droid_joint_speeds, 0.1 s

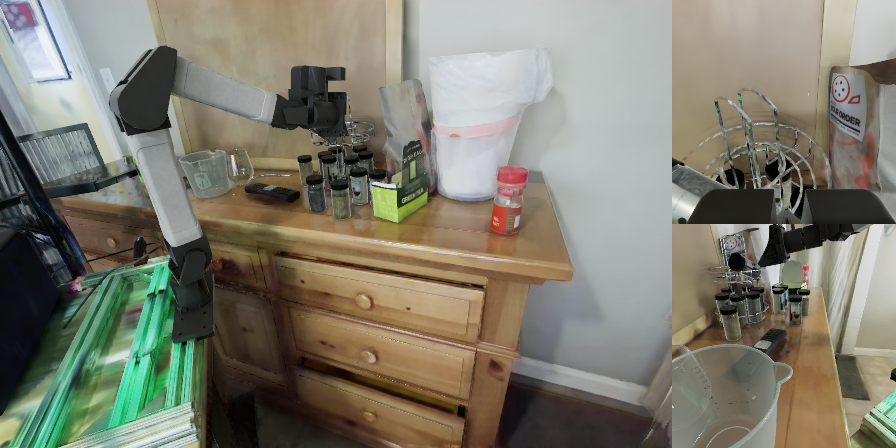R joints 21 90 64 15 -24 -3, 428 234 177, 69 70 -18, 71 -71 -2, 0. Camera 138 -588 360, 25 85 -46, 94 -33 -9

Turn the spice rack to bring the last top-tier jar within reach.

[-0.26, 0.47, 0.55, -0.19, -0.75, -0.20, 1.00]
